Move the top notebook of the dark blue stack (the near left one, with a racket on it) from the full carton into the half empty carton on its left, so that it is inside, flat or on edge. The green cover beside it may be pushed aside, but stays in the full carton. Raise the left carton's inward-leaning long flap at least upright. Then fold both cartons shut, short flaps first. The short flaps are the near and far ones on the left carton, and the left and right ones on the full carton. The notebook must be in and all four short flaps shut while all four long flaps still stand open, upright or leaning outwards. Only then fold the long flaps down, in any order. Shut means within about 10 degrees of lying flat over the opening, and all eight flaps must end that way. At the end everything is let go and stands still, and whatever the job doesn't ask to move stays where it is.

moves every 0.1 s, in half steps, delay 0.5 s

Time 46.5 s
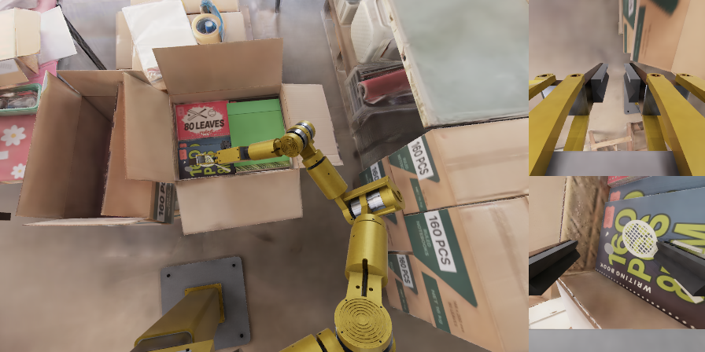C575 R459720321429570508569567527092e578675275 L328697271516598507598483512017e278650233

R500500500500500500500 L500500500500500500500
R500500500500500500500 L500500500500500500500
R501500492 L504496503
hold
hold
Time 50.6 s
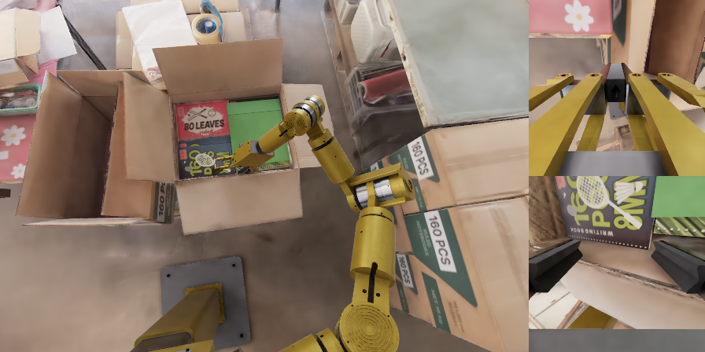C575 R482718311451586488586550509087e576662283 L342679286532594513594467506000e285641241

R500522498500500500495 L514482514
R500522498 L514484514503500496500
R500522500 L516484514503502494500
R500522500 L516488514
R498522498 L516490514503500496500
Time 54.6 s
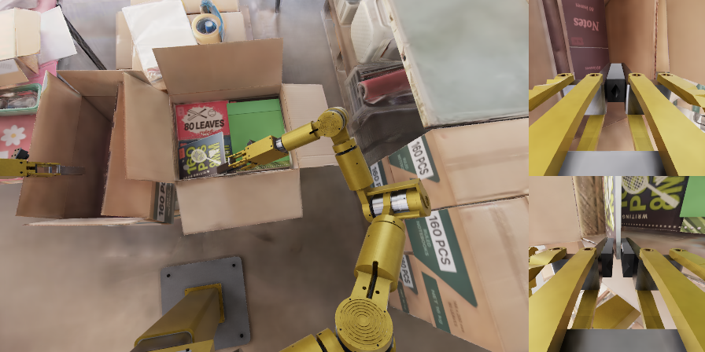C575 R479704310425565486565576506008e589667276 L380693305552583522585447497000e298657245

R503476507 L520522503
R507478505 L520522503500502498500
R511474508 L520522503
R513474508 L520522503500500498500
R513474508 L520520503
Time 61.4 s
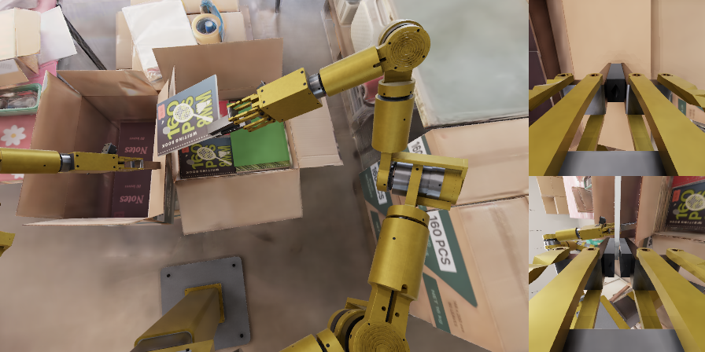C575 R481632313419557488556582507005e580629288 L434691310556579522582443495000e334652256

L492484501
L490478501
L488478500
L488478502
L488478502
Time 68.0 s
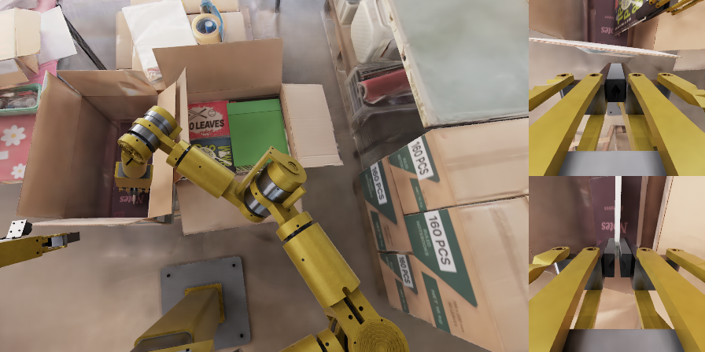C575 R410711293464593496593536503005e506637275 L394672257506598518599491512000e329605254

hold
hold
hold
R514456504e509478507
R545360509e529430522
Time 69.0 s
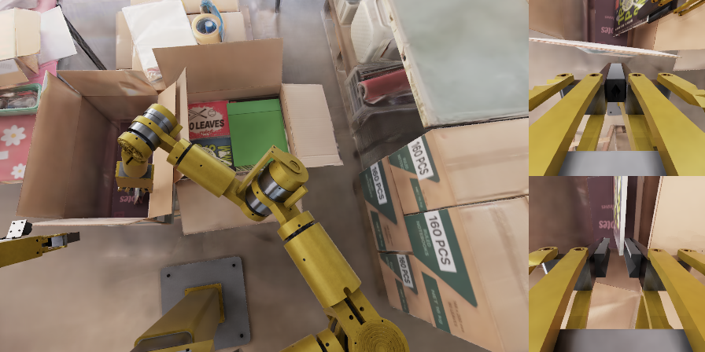C575 R416700292466594494594535502019e508632276 L394672257506598518599491512000e329605254

hold
hold
R511500508 L498510502
R520500513 L496522501
R524502518500500500496 L496528501
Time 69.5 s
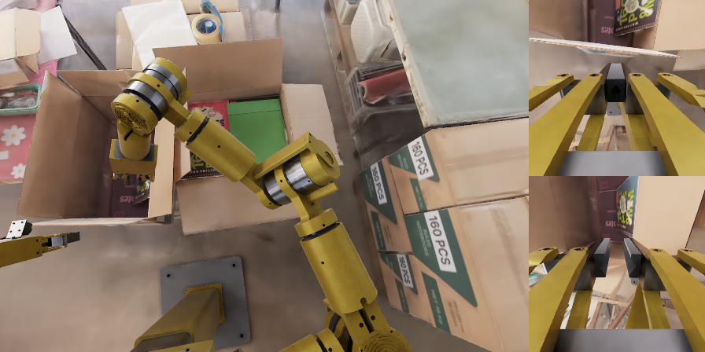C575 R424677294464593496593536502019e515619279 L394672257506598518599491512000e329606254

R524502518 L496528501
R526502518500502500494 L494528501
R524500516 L494528501
R524502516500500500495 L496528501
R526502518 L496528501
R526502518 L496526501
R526500516 L495524503
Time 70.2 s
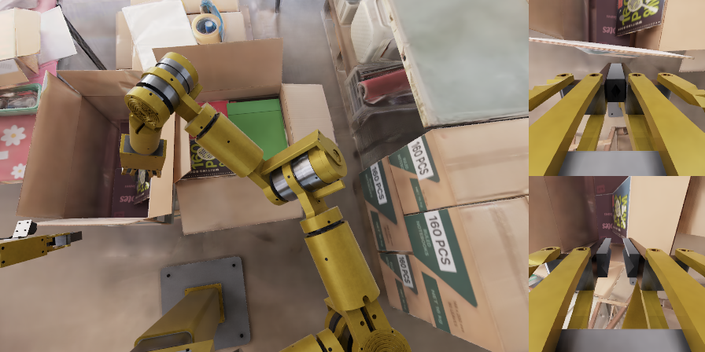C575 R429677297464593496593536502015e519620282 L392678258506598518599492511000e328610255

R524500516 L497522508
R524500518 L496518512e501530506
R524502516 L496516516502500500500e501530506
R524504514 L500516514
R526506514502498502500 L499510518
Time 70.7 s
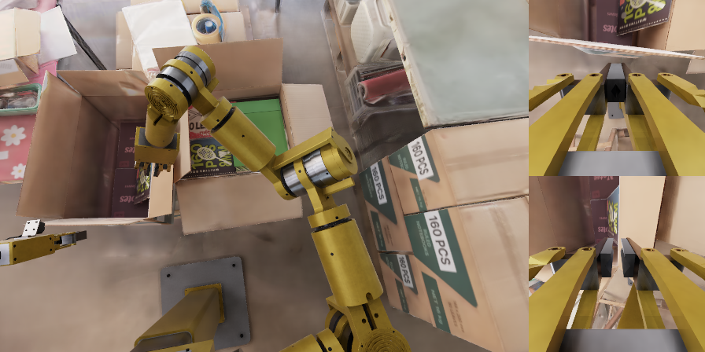C575 R436677301464593496593536502010e524621284 L392684259506598518599492512000e326615256

R525506512 L499508522
R527510510502498502490 L498508526502500498500
R525510508503498505490 L498506526
R525514508503498505500 L498506524
R525516506503496505500 L498506524
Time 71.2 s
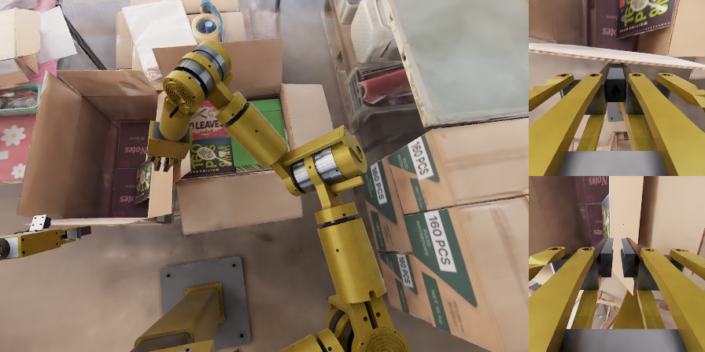C575 R442677305463593496593537503010e530623286 L391688263506598519599492511000e325620257

R526516504505496505500 L498506524502500498500
R528518504505496505500 L498506524e498520502
R528518504503496507500 L498508524e502520502
R526518504503496507500 L501508522
R525520506503496505500 L498508524502500500500
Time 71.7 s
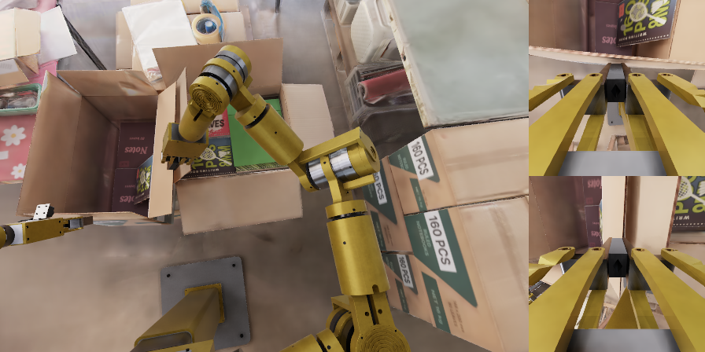C575 R448680306460592498591540507000e539629289 L391689270506598520599491511000e324623257

R523520505504496503500 L498508526
R523520507504498503500 L498510524
R521518509503498505500 L499510522502498498500
R519520511 L499512522
R519522511 L499514522
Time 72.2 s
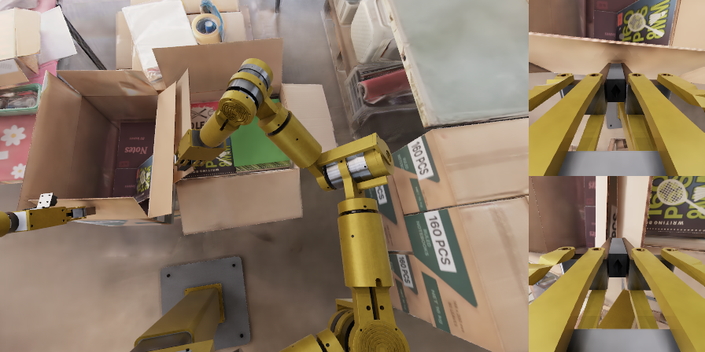C575 R454684307455589500589545513000e550635291 L391691277507597522599490511000e323626257

R516522513502500500500 L499514522
R516522514 L497516520502500500500
R514522512 L497518518
R512522514 L497518518
R512522514 L499520518502500498500
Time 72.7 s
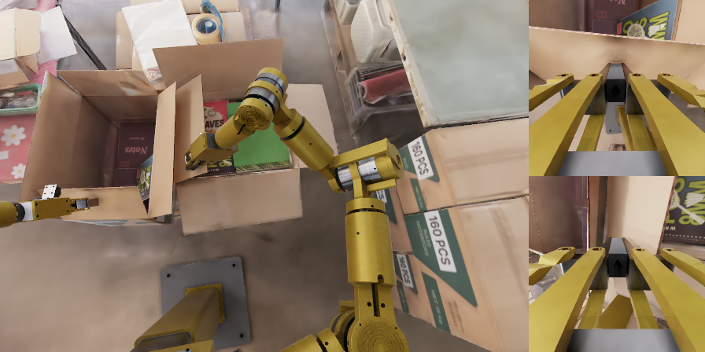C575 R458689309453588501587546516000e557640291 L391693283508597524599489511000e322628257

R514522514 L499520518
R514522514 L496522514
R514524516 L498522516
R512522514 L498522516502500500500
R512522514 L497522518
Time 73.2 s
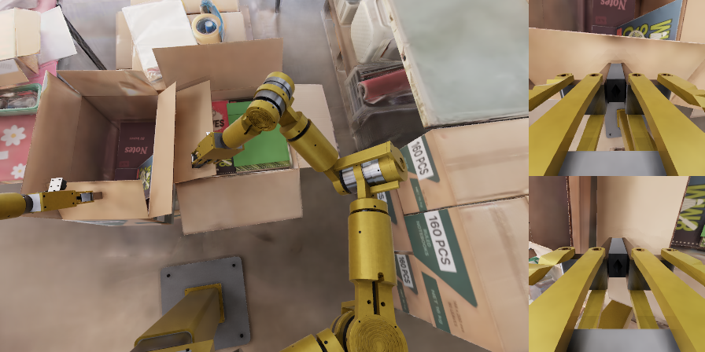C575 R461694312452588502587547517000e561643290 L391697289508596526599488511000e322631257

R512522514 L498522516
R512522514 L498520516500500498500
R511520510 L499518510
R509518505 L499518506
R508516501 L499516506
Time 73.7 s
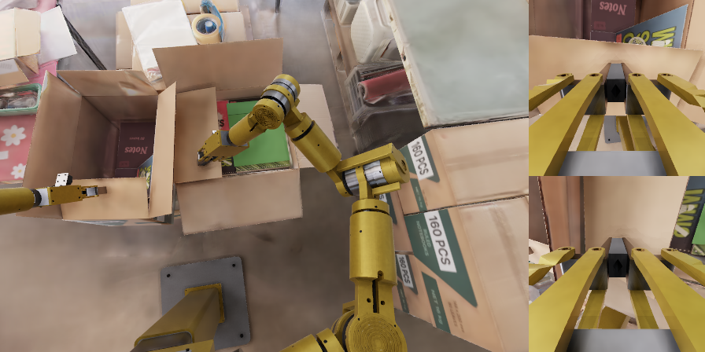C575 R464699316452588502587547517000e564646289 L390703293509596527599488510000e320635257

R508516501 L497516506
R504500501 L500500502
R502482498 L500482502
R500474500 L501474504
R500472502 L501474504
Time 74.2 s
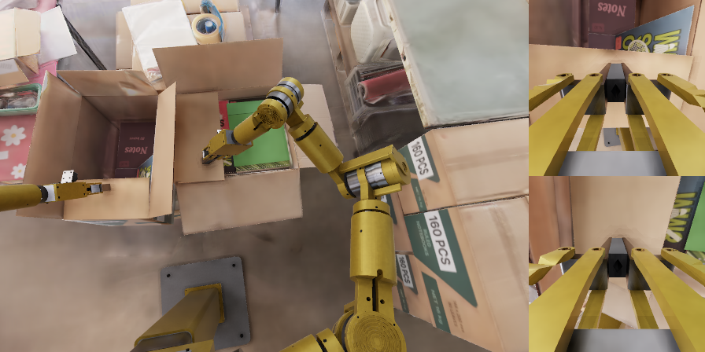C575 R467704319452588502587547516000e566648289 L391707296510596527599487510000e319637256

R500472502 L501474504
R498472502 L503476507
R498472502 L502476510
R498472502 L502476510
R498472500 L502476510
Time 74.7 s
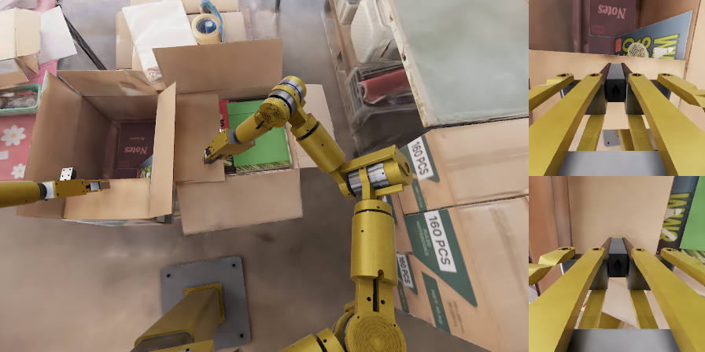C575 R468701319453588502587546516000e566646289 L390704297510596527599487510000e320636256

R498470500 L502474510
R500482502 L501484506
R500494502 L502496502
hold
hold
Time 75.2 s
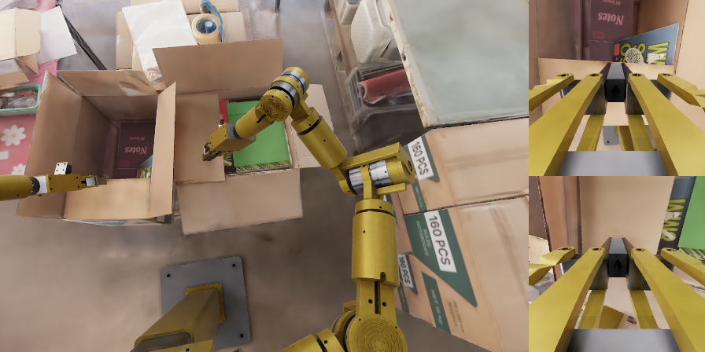C575 R468695319453588502587546516000e565643290 L391698299510596527599487510000e321632257

L506496517504498499500e502500500
L516488567511496492500e504500501
L523476631522492487500e504500501
L510460681532488487500e508500501
L485442712542490490500e506500501
L457428722549490495500e504502501
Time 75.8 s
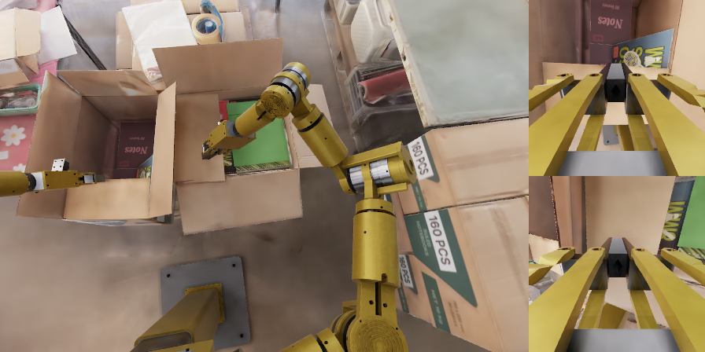C575 R468692319453588502587546516000e564641290 L391696301510595528599487511000e322630257

L429418710550490503500e506502501
L417418676543492510500e510500501
L426432631532494513500e510498501
L451458574519496509500e504500501
L480484525508498503500e498502500
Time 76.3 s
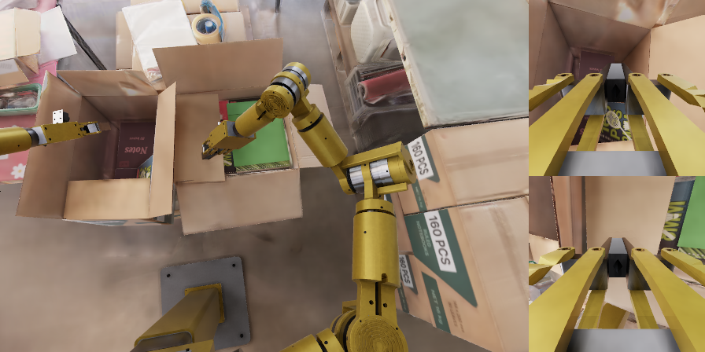C575 R468692319453588502587546516000e564641290 L391681351516578560596472510000e324630257

L497500504
hold
hold
hold
R506500503e506498499
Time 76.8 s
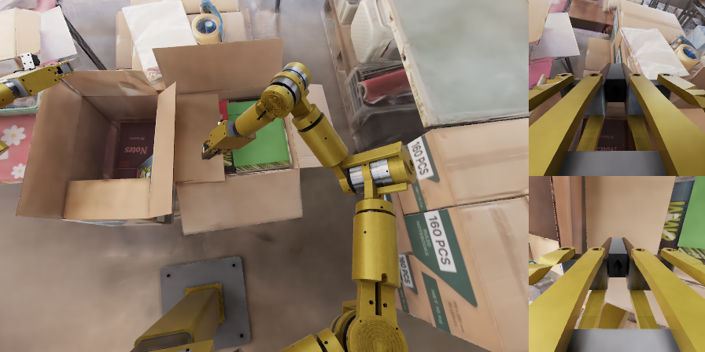C575 R468692319453588502587546516000e564641290 L376667380508561579597477508000e325630257

R523500511504496499500e518492499
R547498525508494497500e537480495
R573494539511496496500e558470492
R600490549513496494500e575460485
R620488552513496494500e591454475
R644484554515498494500e607450463
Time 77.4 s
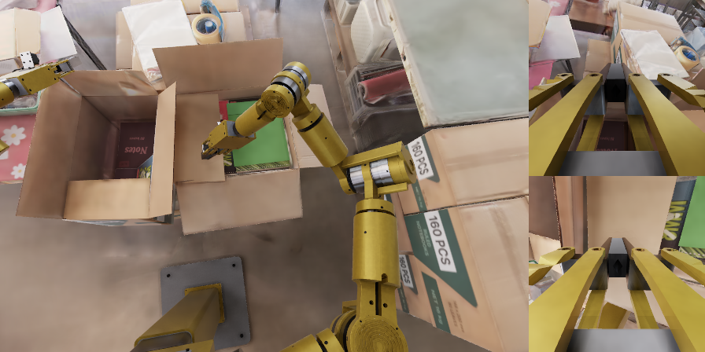C575 R469692319453588502587546518000e567639289 L376667380508561579597477508000e325630257

R660482550515500496500e615452448
R676482542514500498500e623456431
R683484531514504502500e624464413
R685486517511508508500e624478397
R684492501510508512500e617494382
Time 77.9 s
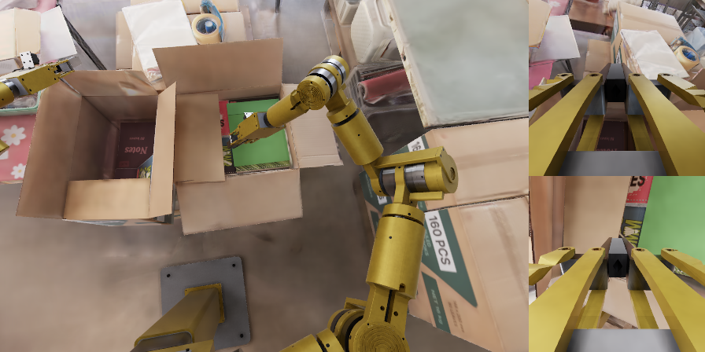C575 R495690331456589509587540529000e586631283 L376667380508561579597477508000e325630257

R674500487512512518500e606512368
R660510473513514524500e596530356
R641520462514516528500e578550352
R618532455513518532500e558566353
R599546446513518534500e539582356
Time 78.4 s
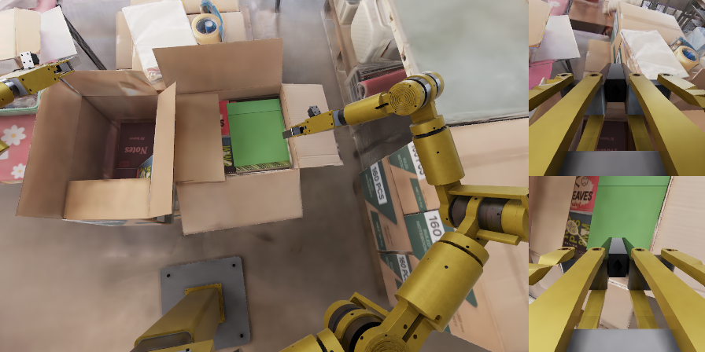C575 R540687336453586519585539535000e616625261 L376667380508561579597477508000e325630257

R568550449517518535500e520594367
R543552454517520537500e500600377
R523560453515520537500e486600391
R504560460515518535500e474598405
R489558464511516532500e465592422
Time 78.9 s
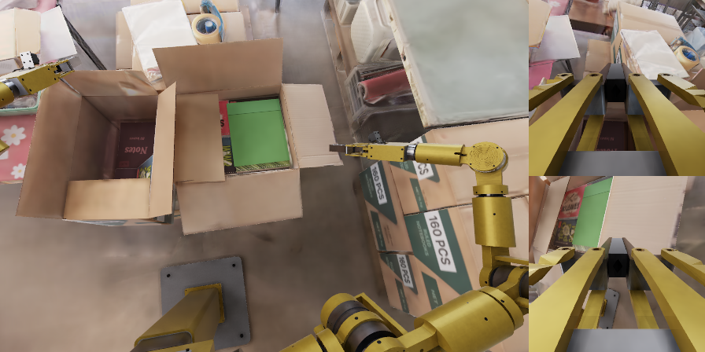C575 R573693326436568536577555532000e634636226 L376667380508561579597477508000e325630257

R478550472510514528500e461582438
R473546478509514524500e459570447
R472536486507512519500e463556460
R475524488504508515500e473540476
R485514494502504510500e484524487
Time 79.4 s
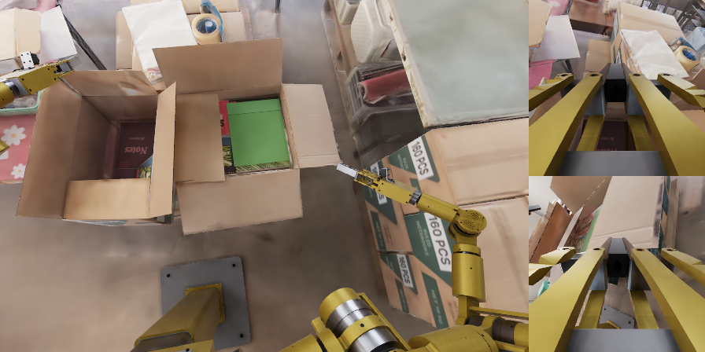C575 R578707315426540555562571532000e632659200 L376667380508561579597477508000e325630257

R492506497e492510497
hold
hold
hold
hold
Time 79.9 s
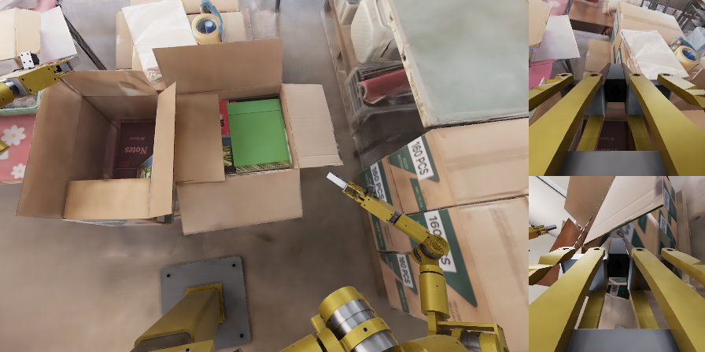C575 R573715311427525563553578531000e625673190 L376667380508561579597477508000e325630257

R497506510 L501506506
R491510519 L502512512
R487512522 L500518514
R487512522 L502518514
R489512523 L502518514
R489510523e487526518 L502518512
R487510522e485524518 L502518512
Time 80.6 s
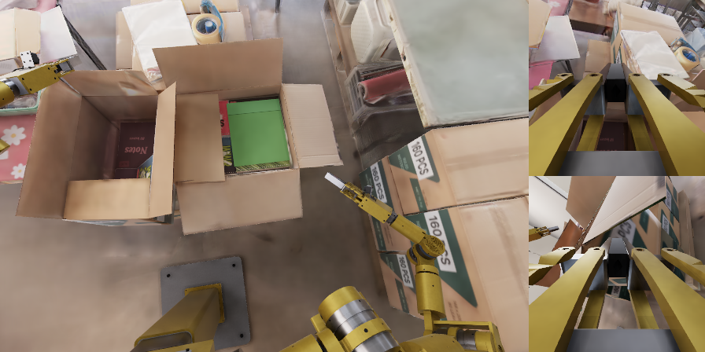C575 R572717313427524564553579531000e624675191 L376668382508561579597477508000e326630257

R488510525 L502516514
R489510523 L502516514
R487510522 L502518512
R487502518 L504518513
R488492512 L504518513
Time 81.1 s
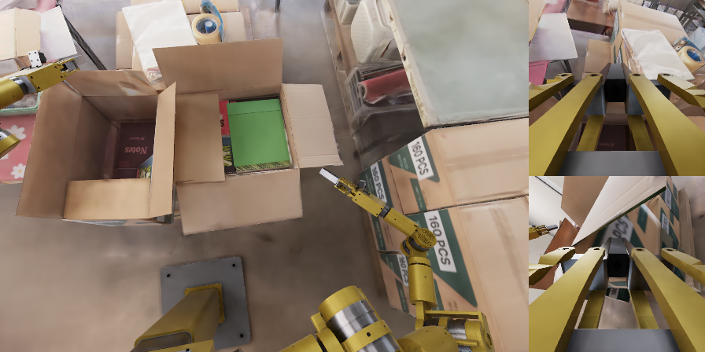C575 R569720319427524563553579532000e622680196 L376672386508561579597477508000e329632258

R489482504 L502516510
R490476501 L503516507
R490476497 L503512496
R490476497 L502510488
R490476497 L498508484
